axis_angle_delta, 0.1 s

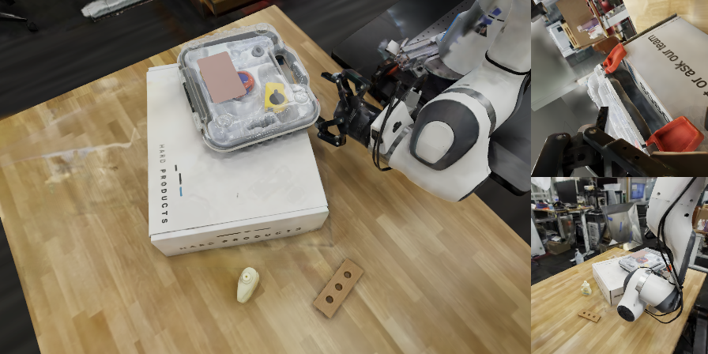R 422 -135 128, 2 -98 -18, 46 17 -87, 84. Camera 807 147 650, -30 -35 -89, -76 65 0

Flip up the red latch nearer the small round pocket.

position: -0.1 0.1 1.0; rotation: -0.08 -1.00 0.02 2.9; gripper: 8.5
